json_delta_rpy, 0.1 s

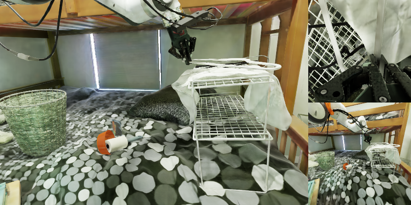R 794 147 415, 39 -6 -92, -91 14 -39, 11. Camera 221 -488 492, 50 82 -29, 84 -54 -5

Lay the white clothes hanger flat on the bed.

{"arm": {"position": {"x": -1.8, "y": 0.6, "z": 17.2}, "grip": 0.00}}
